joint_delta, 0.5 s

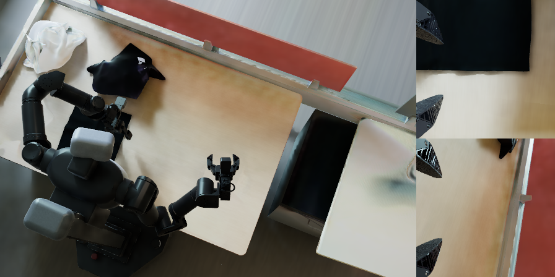R joints 4 -7 -47 -129 32 48 94, 368 -444 217, 73 32 -60, 38 -92 -3, 92. L joints 86 146 48 -110 167 7 46, 294 88 35, -12 -10 -99, 8 -99 10, 80. Camera -156 -583 2409, 25 10 -96, 38 -93 0

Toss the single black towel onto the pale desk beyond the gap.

L514476533489488509530512
